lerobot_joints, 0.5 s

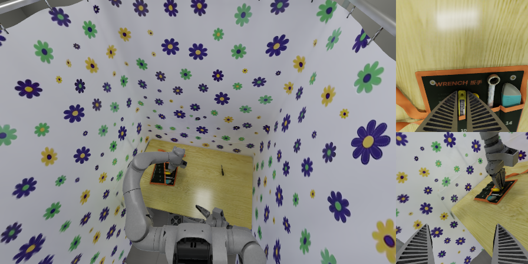R joints -143 4 9 -166 5 -43 66, 169 31 185, 40 87 -30, 65 -50 -57, 119. L joints -32 25 131 -93 -31 53 -53, 522 230 20, 4 30 -95, -99 13 0, 14. Camera -62 -25 1293, 62 2 -79, 3 -100 -1
{"right_j1.pos": -143.0, "right_j2.pos": 3.7, "right_j3.pos": 8.8, "right_j4.pos": -166.0, "right_j5.pos": 5.0, "right_j6.pos": -43.2, "right_j7.pos": 66.2, "right_grip.pos": 99, "left_j1.pos": -31.7, "left_j2.pos": 24.7, "left_j3.pos": 130.8, "left_j4.pos": -92.8, "left_j5.pos": -30.7, "left_j6.pos": 52.6, "left_j7.pos": -53.4, "left_grip.pos": 12}

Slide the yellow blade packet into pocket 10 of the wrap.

{"right_j1.pos": -143.0, "right_j2.pos": 3.7, "right_j3.pos": 8.8, "right_j4.pos": -166.0, "right_j5.pos": 5.0, "right_j6.pos": -43.2, "right_j7.pos": 66.2, "right_grip.pos": 99, "left_j1.pos": -31.8, "left_j2.pos": 24.8, "left_j3.pos": 130.8, "left_j4.pos": -92.8, "left_j5.pos": -30.2, "left_j6.pos": 52.7, "left_j7.pos": -53.4, "left_grip.pos": 10}
